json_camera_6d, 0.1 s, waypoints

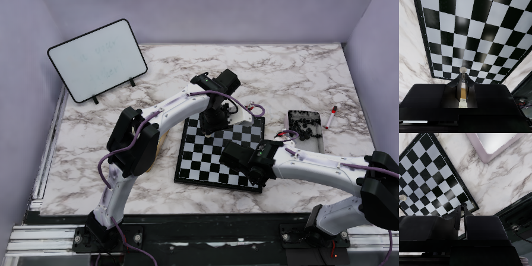R 175 115 939, 29 -4 96, 76 61 -20, 10. L 35 -6 1009, 23 44 87, 6 89 -46, 10. Camera 953, 1 -48 -88
{"right": {"position": [0.175, 0.115, 0.939], "rotation": [0.579, -0.789, -0.205, 0.764, 0.613, -0.203], "gripper": 0.010}, "left": {"position": [0.035, -0.006, 1.009], "rotation": [0.971, -0.157, -0.178, 0.059, 0.886, -0.459], "gripper": 0.010}}

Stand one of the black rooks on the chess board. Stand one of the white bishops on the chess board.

{"right": {"position": [0.170, 0.123, 0.942], "rotation": [0.543, -0.816, -0.197, 0.786, 0.577, -0.221], "gripper": 0.000}, "left": {"position": [0.039, 0.003, 1.011], "rotation": [0.975, -0.141, -0.173, 0.044, 0.882, -0.469], "gripper": 0.000}}
